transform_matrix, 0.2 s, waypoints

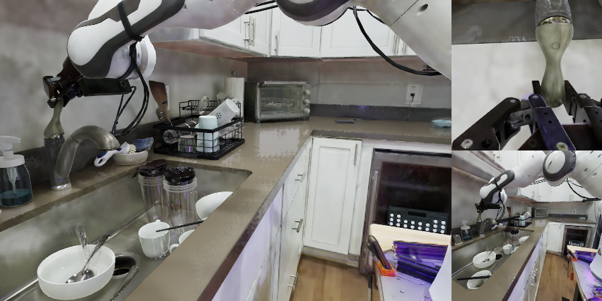R 927 -49 236, 76 -5 -65, 7 100 1, 28. Camera 233 519 302, 35 -90 -24, -93 -36 1
matrix: -0.645 0.074 0.761 0.927 0.057 0.997 -0.049 -0.049 -0.762 0.011 -0.647 0.236; gripper: 0.028

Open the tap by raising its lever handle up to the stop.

matrix: -0.636 0.064 0.769 0.931 0.041 0.998 -0.050 -0.052 -0.771 0.000 -0.637 0.233; gripper: 0.044
